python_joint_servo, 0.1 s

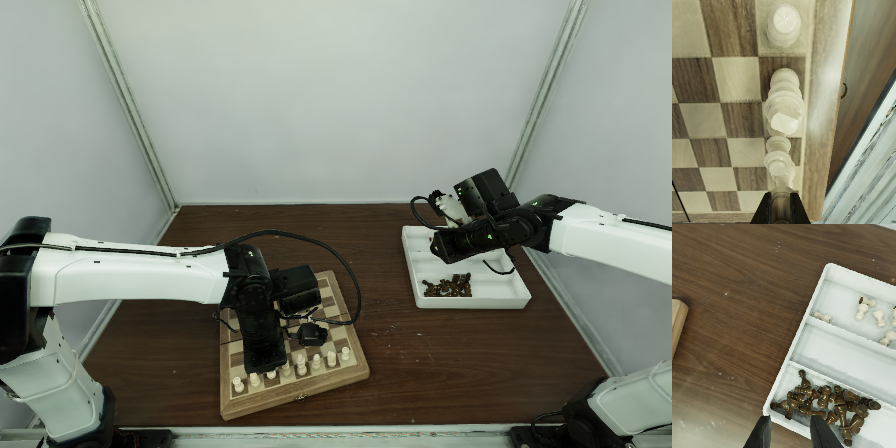R joints 32 77 62 -34 6 7, 323 -217 183, 59 25 -77, 39 -92 1, 26. L joints -66 97 69 -63 0 9, 119 132 82, -1 1 -100, -97 -26 1, 11. Camera -177 6 656, 78 0 -63, -1 -100 -1
right.servo_j([0.563, 1.347, 1.074, -0.601, 0.097, 0.116])
right.gripper.move(0.026)
left.servo_j([-1.152, 1.686, 1.209, -1.106, -0.004, 0.155])
left.gripper.move(0.011)

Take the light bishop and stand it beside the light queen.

right.gripper.move(0.025)
left.servo_j([-1.166, 1.690, 1.155, -1.054, -0.019, 0.141])
left.gripper.move(0.004)
